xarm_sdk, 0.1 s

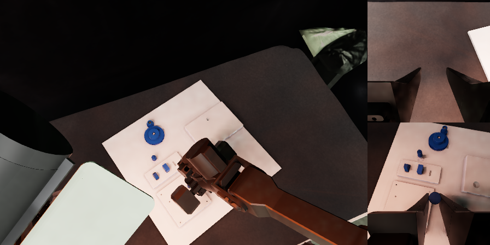R 306 -88 82, 46 24 -85, 46 -89 0, 13. L 358 260 110, 52 0 -85, 0 -100 1, 42. Camera 151 -6 778, 39 -14 -91, -36 -93 -1
right.set_servo_cartesian([305.6, -87.6, 82.4, -179.9, -31.3, 27.6])
right.set_gripper_position(128)
left.set_servo_cartesian([357.7, 260.5, 109.5, 179.7, -31.4, 0.4])
left.set_gripper_position(413)

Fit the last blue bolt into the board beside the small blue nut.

right.set_servo_cartesian([254.2, -57.7, 75.2, -179.9, -31.3, 36.8])
right.set_gripper_position(61)
left.set_servo_cartesian([357.8, 260.7, 109.6, 179.7, -31.4, 0.4])
left.set_gripper_position(421)
